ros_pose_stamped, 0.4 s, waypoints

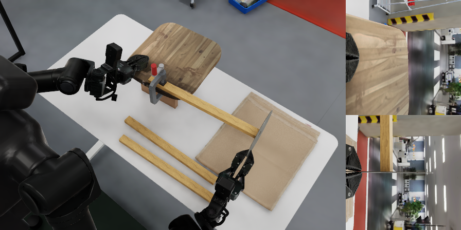R 515 -445 175, 99 11 1, 11 -99 -1, 2. L 590 76 210, 94 0 -33, 0 -100 1, 0. Camera -68 -611 1270, 41 35 -84, 64 -77 -1
right_pose: {position: {x: 0.5147, y: -0.4452, z: 0.1745}, orientation: {x: -0.701, y: -0.036, z: -0.711, w: 0.043}}
right_gripper: {position: 0.0021}
left_pose: {position: {x: 0.5899, y: 0.0759, z: 0.2096}, orientation: {x: 0.815, y: 0.003, z: 0.579, w: 0.001}}
left_gripper: {position: 0.0000}

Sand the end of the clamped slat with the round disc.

right_pose: {position: {x: 0.5136, y: -0.4473, z: 0.2096}, orientation: {x: -0.698, y: -0.039, z: -0.714, w: 0.042}}
right_gripper: {position: 0.0000}
left_pose: {position: {x: 0.5890, y: 0.0756, z: 0.2065}, orientation: {x: 0.818, y: 0.001, z: 0.575, w: 0.001}}
